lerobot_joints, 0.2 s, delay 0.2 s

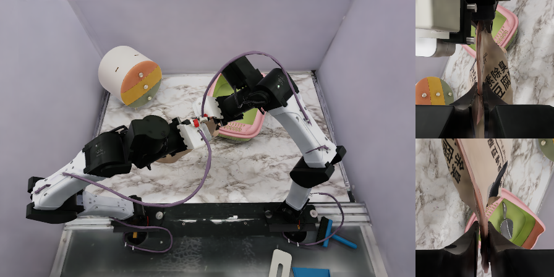R joints 48 101 136 -89 -18 -64, 232 -21 356, 12 61 -78, 87 32 39, 11. L joints -74 64 93 -56 -24 23, 161 69 399, 64 -65 -41, -75 -40 -54, 7. Camera -175 10 951, 49 1 -87, -1 -100 -2
{"right_j1.pos": 47.8, "right_j2.pos": 101.0, "right_j3.pos": 135.6, "right_j4.pos": -89.3, "right_j5.pos": -18.2, "right_j6.pos": -63.5, "right_grip.pos": 12, "left_j1.pos": -73.8, "left_j2.pos": 64.0, "left_j3.pos": 93.2, "left_j4.pos": -55.8, "left_j5.pos": -24.3, "left_j6.pos": 23.5, "left_grip.pos": 7}

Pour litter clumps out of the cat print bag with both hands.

{"right_j1.pos": 45.3, "right_j2.pos": 91.7, "right_j3.pos": 101.9, "right_j4.pos": -51.4, "right_j5.pos": -38.3, "right_j6.pos": -48.2, "right_grip.pos": 0, "left_j1.pos": -60.0, "left_j2.pos": 84.1, "left_j3.pos": 130.0, "left_j4.pos": -88.5, "left_j5.pos": -7.9, "left_j6.pos": 29.0, "left_grip.pos": 0}
